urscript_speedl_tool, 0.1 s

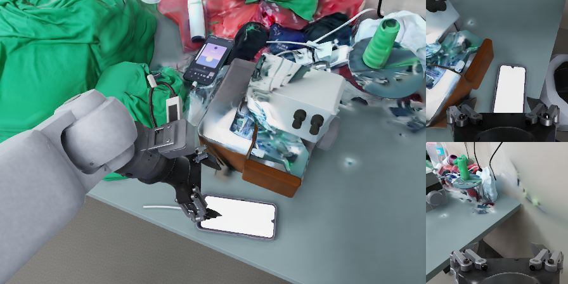R 706 478 87, -27 58 77, 94 -1 34, 90. L 12 629 220, 53 84 3, 1 3 -100, 89. Camera 731, 0 89 46, 100 0 0

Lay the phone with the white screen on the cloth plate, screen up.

speedl(in_tool([0.000, 0.000, 0.000, 0.00, 0.00, 0.00]), a=5) # right
rq_move(0) # right
speedl(in_tool([-0.027, 0.024, 0.129, -0.19, -0.03, 0.24]), a=5) # left
rq_move(0) # left
